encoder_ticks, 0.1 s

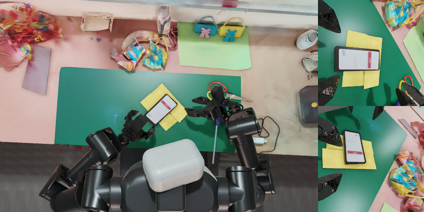R joints 11 -27 3 -133 -10 75 52, 308 -116 108, 20 69 -70, 66 -62 -43, 59. L joints 22 42 -19 -150 39 70 15, 244 92 94, 42 -40 -81, -69 -73 0, 92. Camera 218 31 1486, 6 0 -100, 0 -100 0
2170,1746,2085,530,1938,2904,2642,59,2294,2527,1831,336,2491,2848,2217,92

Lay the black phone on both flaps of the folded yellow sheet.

2159,1743,2083,529,1936,2913,2646,60,2306,2534,1848,325,2496,2849,2215,92
